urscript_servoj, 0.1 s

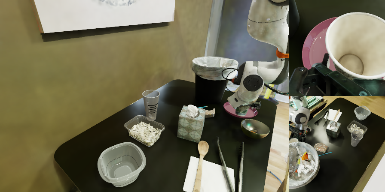R joints 5 37 -37 -136 -130 158 5, 347 -351 66, 12 -71 -69, -98 -18 1, 88. Camera 213 624 562, 62 -63 -46, -72 -69 -3
servoj([0.0789, 0.6538, -0.6455, -2.3784, -2.2614, 2.7607, 0.0936])
rq_move(0)

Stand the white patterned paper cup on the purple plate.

servoj([0.0778, 0.6536, -0.6377, -2.3775, -2.2583, 2.7550, 0.1007])
